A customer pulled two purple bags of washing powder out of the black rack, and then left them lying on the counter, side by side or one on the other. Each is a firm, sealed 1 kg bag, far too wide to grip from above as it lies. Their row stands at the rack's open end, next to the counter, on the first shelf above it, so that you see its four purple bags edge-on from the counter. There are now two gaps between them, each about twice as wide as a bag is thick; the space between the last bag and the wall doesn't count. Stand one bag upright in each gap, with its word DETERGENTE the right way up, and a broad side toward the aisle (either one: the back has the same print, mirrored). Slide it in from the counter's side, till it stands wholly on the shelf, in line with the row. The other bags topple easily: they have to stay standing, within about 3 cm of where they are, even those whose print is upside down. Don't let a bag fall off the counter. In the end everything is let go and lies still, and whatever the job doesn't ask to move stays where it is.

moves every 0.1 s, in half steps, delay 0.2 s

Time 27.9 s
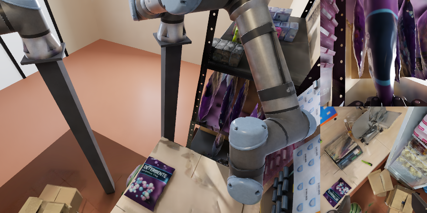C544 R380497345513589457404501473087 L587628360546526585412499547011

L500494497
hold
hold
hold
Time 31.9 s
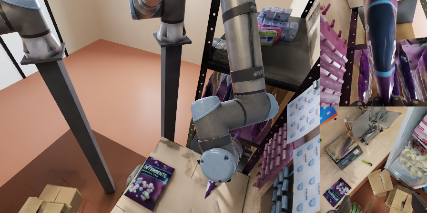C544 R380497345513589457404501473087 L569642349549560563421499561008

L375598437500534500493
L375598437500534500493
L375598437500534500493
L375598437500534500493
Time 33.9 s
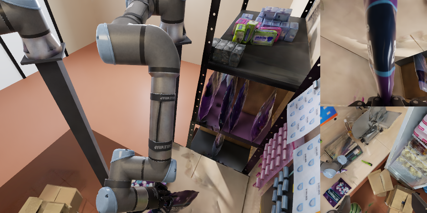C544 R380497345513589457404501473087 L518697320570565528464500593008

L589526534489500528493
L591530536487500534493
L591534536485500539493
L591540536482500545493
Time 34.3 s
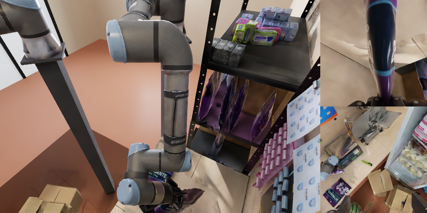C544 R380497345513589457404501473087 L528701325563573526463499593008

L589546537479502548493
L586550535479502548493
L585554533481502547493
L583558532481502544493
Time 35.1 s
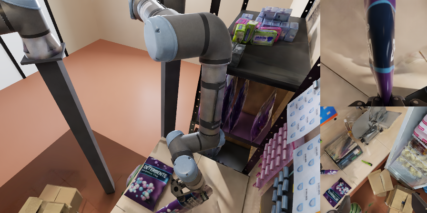C544 R380497345513589457404501473087 L550713332532594513464499593008

L559576530486500538494
L550572527486500535494
L546570524488500532494
L540566521488500529494
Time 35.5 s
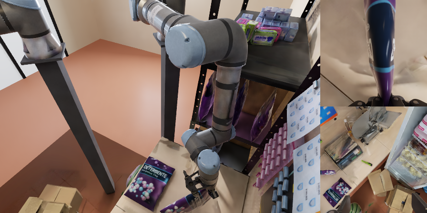C544 R380497345513589457404501473087 L558721336515599506464500593007

L536562520489502528494
L527552518490502523494
L519542514493502518494
L511530512497500513494
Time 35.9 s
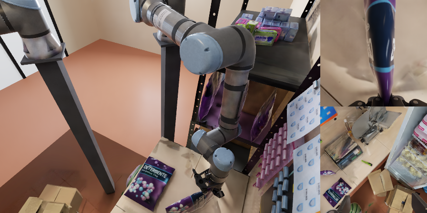C544 R380497345513589457404501473087 L564728338503600501464500593007

L505520510498500509494
L501514508
L498508506
L496506505500500503534
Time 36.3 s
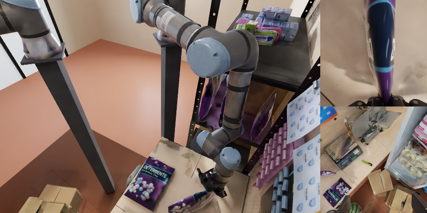C544 R380497345513589457404501473087 L566732339497600499464500593007

L496506505500500500534
L496506505500500500534
L496504505500500500534
L496502502500500500526
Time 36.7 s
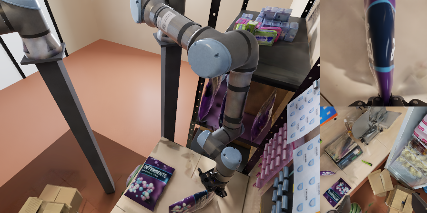C544 R380497345513589457404501473087 L566732339496600499464500593011

L497502500500500500512
hold
hold
hold
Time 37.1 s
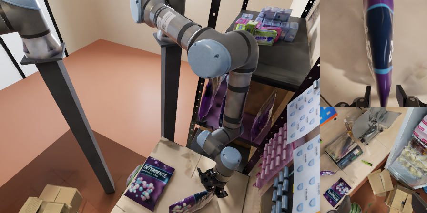C544 R380497345513589457404501473087 L566733339496600499464500593041

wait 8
L500502500
L498504499499500504500
L493512496498500509500
L488518495495500512500
L484526494494500516500
L482530493493500518500
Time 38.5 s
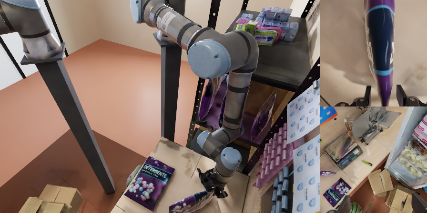C544 R380497345513589457404501473087 L566733339495600498464500593041

L485526493494500516500
L487522494495500515500
L491516498497500510500
L493510499498500506500
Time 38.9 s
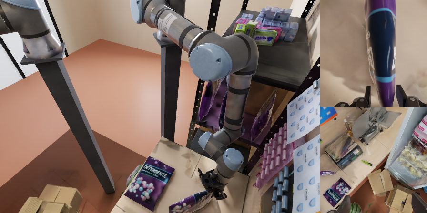C544 R380497345513589457404501473087 L564736338488599496464500593041

L497506500499500504460
L499504502499500502460
L499502502500500500460
hold
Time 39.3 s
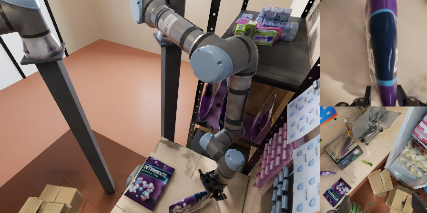C544 R380497345513589457404501473087 L563738337485599495464500593041

L499502502500500500469
L499502502500500500483
L499500502500500500488
L499500502500500500489
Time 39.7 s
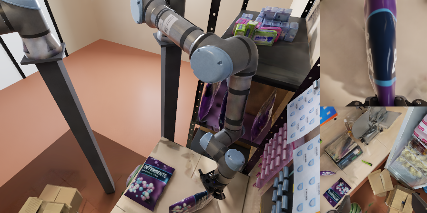C544 R380497345513589457404501473087 L563738337485599495464500593013

L499500502500500500490
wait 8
L500488500502500494491
L500478500505500488491
L500446500511500475491
L502416494515498461491
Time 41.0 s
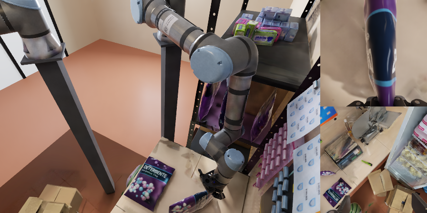C544 R380497345513589457404501473087 L563738338486599495464500593010

L505392491520496449491
L506380490522494440491
L505380491524492436491
L505382491526490433491
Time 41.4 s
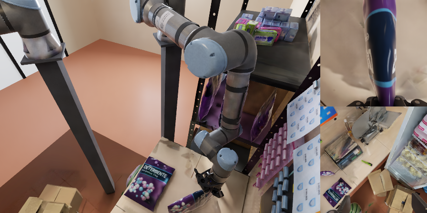C544 R380497345513589457404501473087 L562731339499600502463498593010

L505392491526488433491
L504400493529486433491
L504410493529484433491
L503416490531482434491
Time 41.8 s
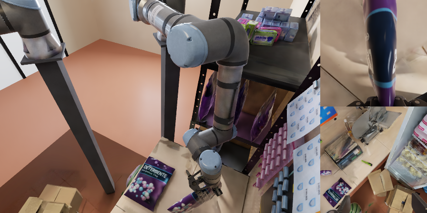C544 R380497345513589457404501473087 L562718339525596514459498591010

L503422490531480437491
L503428490531480437490
L501426490534476439490
L500426494535474441490
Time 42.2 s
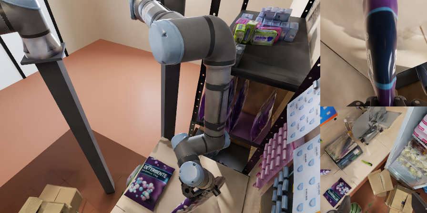C544 R380497345513589457404501473087 L563708339548583529452498587011

L498414496535472443490
L501404496534470448490
L507382501531468458491
L515364505526466467491
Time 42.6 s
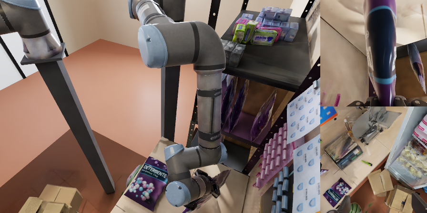C544 R380497345513589457404501473087 L563700339562564546442498581010

L524344512518464476491
L531326516514462483491
L538314517508462488492
L540310521507462492492
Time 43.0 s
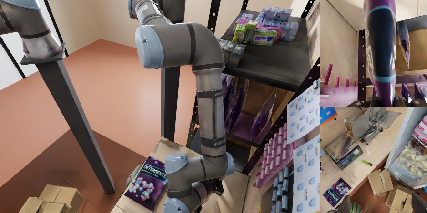C544 R380497345513589457404501473087 L564686341562548562431498572010

L543312527507464492492
L546316532505466494492
L552324537507470492492
L557332541505474494492
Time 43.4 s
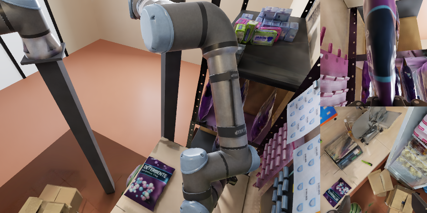C544 R380497345513589457404501473087 L568665344554543573420498560009

L565346550508480494492
L571356556508486494492
L574368561508490494492
L578378562508494494492
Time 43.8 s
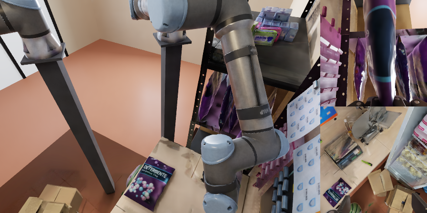C544 R380497345513589457404501473087 L575646349546539579414499551009

L566400555507498495492
L556418545504498495492
L539444528
L525462517
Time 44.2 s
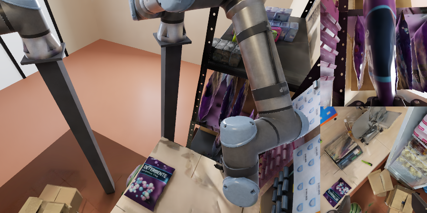C544 R380497345513589457404501473087 L583632356545536582412499548009

L515476507
L509484502
L506488500
L504490498
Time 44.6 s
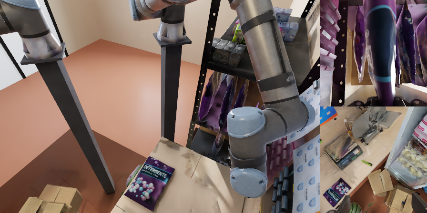C544 R380497345513589457404501473087 L586627359544534583412499548009

L503492497
L503494497
L501496498
hold
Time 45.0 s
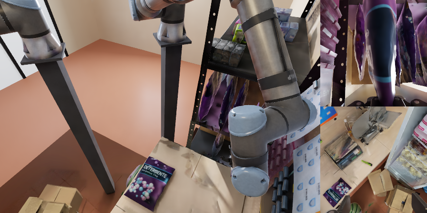C544 R380497345513589457404501473087 L587626359545534583412500548009

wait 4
L505502510
L510502519
L525502545
L538500570503502500492
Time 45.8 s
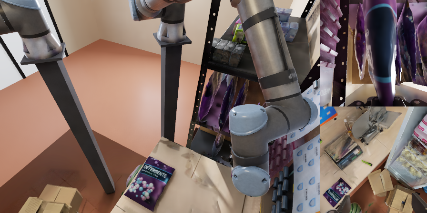C544 R380497345513589457404501473087 L587626359545535583412500548009

L549498593
L559498609
L564498619
L566496623
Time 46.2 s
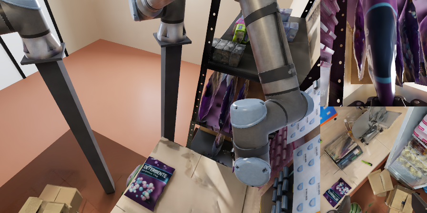C544 R380497345513589457404501473087 L591626366545534583412500548009

L563500617503500500492
L559504612
L550514596
L543522579
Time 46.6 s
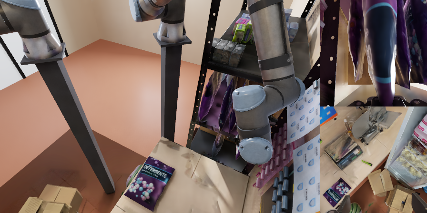C544 R380497345513589457404501473087 L599626380545533583412499548009

L531522559
L522522542
L513516525503500497492
L505512512505500497492
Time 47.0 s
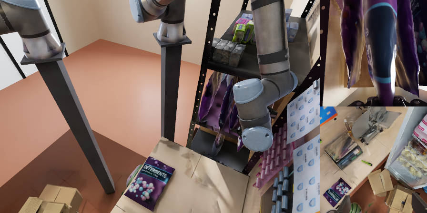C544 R380497345513589457404501473087 L604628390545533583412499548009

L499514502512500492492
L492516493519500490492
L490516487525500487492
L487518481530500484492
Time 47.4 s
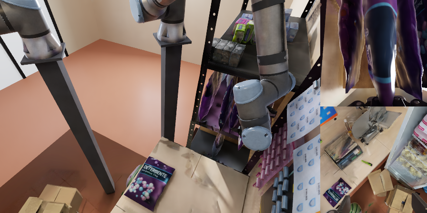C544 R380497345513589457404501473087 L606629392546530584412500548009

L487518481533500483492
L486516480533500483492
L487514484527500487492
L490512487522502490492
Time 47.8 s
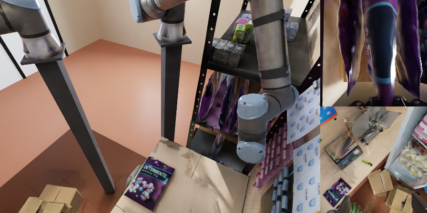C544 R380497345513589457404501473087 L605631390547518587412500547009

L496510499515502492492
L502508510511502494492
L514508533510500495492
L524508552511500496492
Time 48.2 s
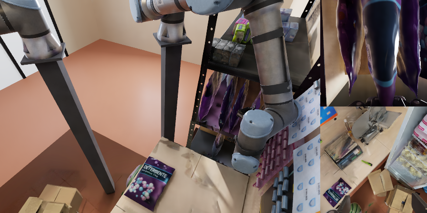C544 R380497345513589457404501473087 L604632388548507588412500548009

L535508570511500496492
L539506581511500496493
L542506586511500496493
L542504589510500495493
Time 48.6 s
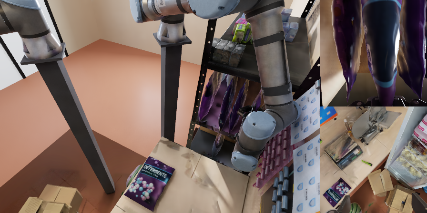C544 R380497345513589457404501473087 L606632393548503588412500548008

L540506585508500497493
L537508579507500498493
L532512567
L527514558
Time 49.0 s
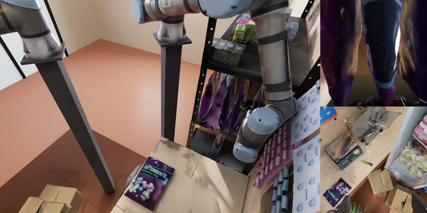C544 R380497345513589457404501473087 L612632403548498588412500548008

L520514544
L514512533
L507510522
L503508515
